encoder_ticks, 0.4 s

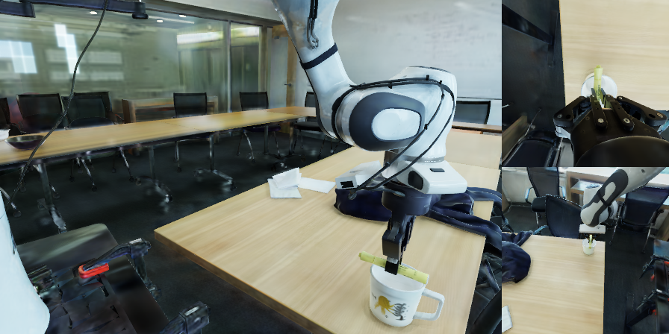R joints 2 45 -18 -108 23 148 45, 588 -170 114, -2 1 -100, 98 22 -2, 16. Camera 72 -384 451, 60 74 -29, 78 -63 1
2069,2562,1847,821,2312,3734,2559,16

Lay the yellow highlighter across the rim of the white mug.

2064,2578,1853,830,2318,3756,2556,0
